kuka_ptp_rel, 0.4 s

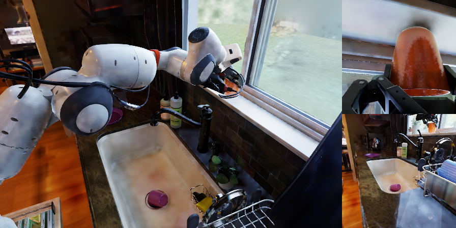R joints 11 42 5 -63 -1 151 -4, 891 233 332, 68 21 -70, -29 96 0, 74. Camera 286 -447 726, 35 77 -54, 91 -41 0

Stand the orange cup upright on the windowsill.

PTP_REL {A1 -0.09, A2 0.04, A3 0.14, A4 0.13, A5 -0.10, A6 -0.10, A7 0.06}
GRIP(33.3)
